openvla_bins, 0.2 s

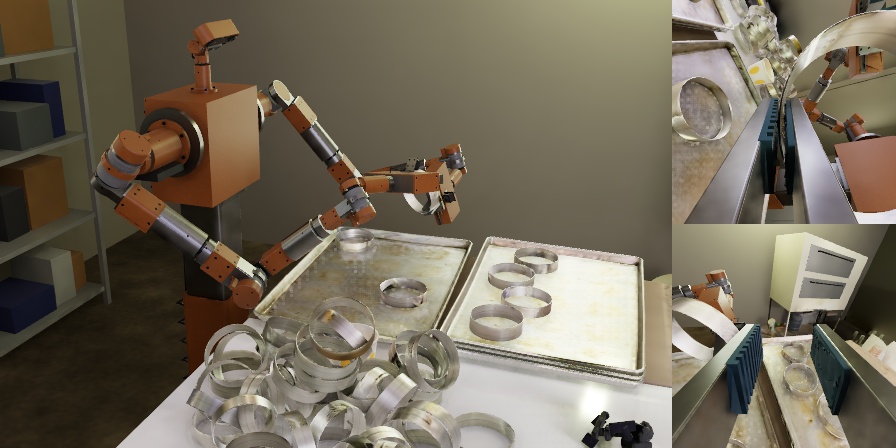R 237 -111 1793, 72 -10 69, 70 7 -71, 32. L 254 -39 1998, -43 43 -80, -33 -89 -30, 4. Camera 853, 0 -94 -34

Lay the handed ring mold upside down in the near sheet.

139 119 134 137 130 109 93 126 122 95 110 100 169 0
